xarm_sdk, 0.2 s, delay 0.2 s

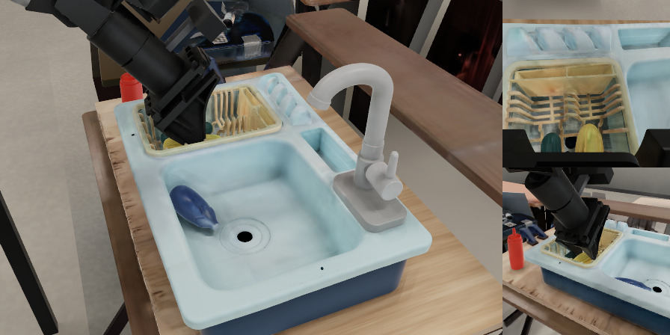R 368 1 61, 63 -18 -76, -13 -98 12, 39. Camera 240 -541 460, 28 72 -63, 93 -37 -1
arm.set_servo_cartesian([367.6, 0.5, 61.1, 170.7, -39.9, -1.3])
arm.set_gripper_position(446)

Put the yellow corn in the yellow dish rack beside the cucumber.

arm.set_servo_cartesian([357.4, 3.4, 94.3, 170.4, -39.1, -0.8])
arm.set_gripper_position(456)
